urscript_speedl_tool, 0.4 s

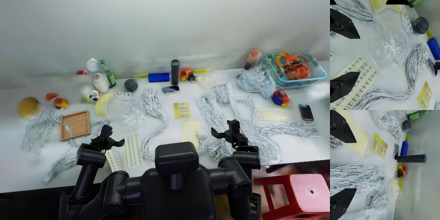R 314 1060 525, -31 57 76, 92 -3 40, 108. L -342 1113 468, 19 81 56, 86 14 -50, 86. Camera 1207, -2 86 52, 100 3 0

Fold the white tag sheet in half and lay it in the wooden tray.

speedl(in_tool([0.000, 0.000, 0.000, 0.00, 0.00, 0.00]), a=5) # right
rq_move(0) # right
speedl(in_tool([0.023, 0.024, 0.055, -0.25, -0.37, 0.48]), a=5) # left
rq_move(95) # left
